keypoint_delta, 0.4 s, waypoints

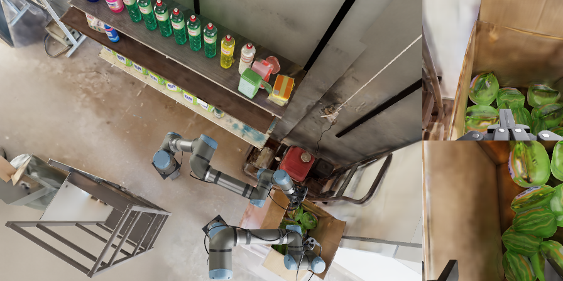R 485 1822 -120, -17 91 39, 80 36 -49, 88. L 527 1722 79, 52 73 -45, -47 -19 -86, 0. Camera 2099, 0 96 26, 100 0 0

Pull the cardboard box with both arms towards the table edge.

R500509500498498500498499500 L516523476497502501497502501
